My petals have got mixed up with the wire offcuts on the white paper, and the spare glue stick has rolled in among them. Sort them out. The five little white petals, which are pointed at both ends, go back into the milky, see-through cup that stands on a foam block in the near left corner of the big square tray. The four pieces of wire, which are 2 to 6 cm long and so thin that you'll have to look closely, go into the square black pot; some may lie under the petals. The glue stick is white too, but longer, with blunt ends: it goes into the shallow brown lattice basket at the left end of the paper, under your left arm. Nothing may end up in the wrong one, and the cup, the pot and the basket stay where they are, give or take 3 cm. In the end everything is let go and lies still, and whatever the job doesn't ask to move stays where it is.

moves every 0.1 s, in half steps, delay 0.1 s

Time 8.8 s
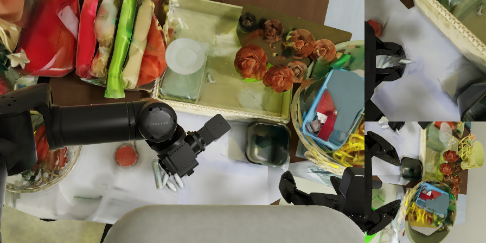C579 R570696260506582558599501489093e553645149 L497738268500600500561500420017e427641269

L498500502500500500488
L498500502500500500496
L498500502500500500495
L498500502500500500495
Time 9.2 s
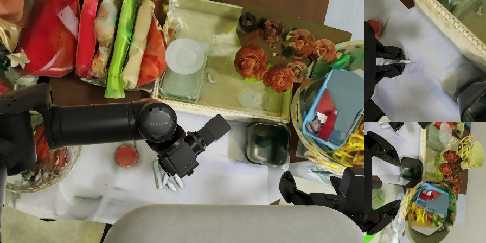C579 R570696260506582558599501489093e553645149 L497738267500600500560500420006e426641269

L498484502
L498468502
L503444504
L503430504
L505456505
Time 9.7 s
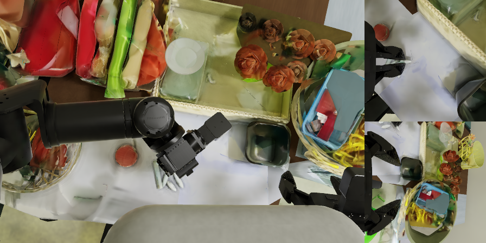C579 R570696260506582558599501489093e553645149 L496730267500600499561499421006e425640270

L503486506
hold
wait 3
L503472538504486497495
L506444574507472495495
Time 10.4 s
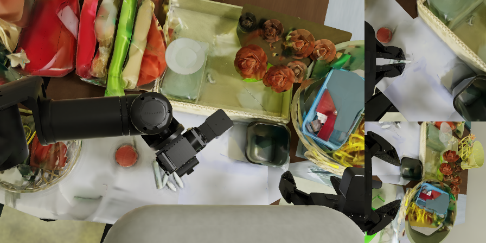C579 R570696260506582558599501489093e553645149 L497726268500600499562499422006e423638271

L506430599509468492495
L505430593507468493495e476456533
L505432595509468494495e480452534
L503434595509470494495
